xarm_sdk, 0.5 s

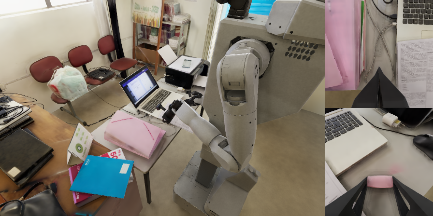R 376 -262 19, 58 -41 -71, -57 -82 0, 58. L 385 82 81, 45 5 -89, 10 -99 0, 0. Camera -76 785 939, 42 -62 -66, -82 -57 1
right.set_servo_cartesian([375.8, -261.8, 19.1, 179.6, -45.0, -34.7])
right.set_gripper_position(551)
left.set_servo_cartesian([385.2, 82.0, 80.8, -179.9, -27.0, 5.9])
left.set_gripper_position(0)

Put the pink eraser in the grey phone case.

right.set_servo_cartesian([387.4, -277.7, 83.0, 180.0, -46.1, -29.0])
right.set_gripper_position(164)
left.set_servo_cartesian([386.8, 85.8, 81.0, -180.0, -27.0, 6.0])
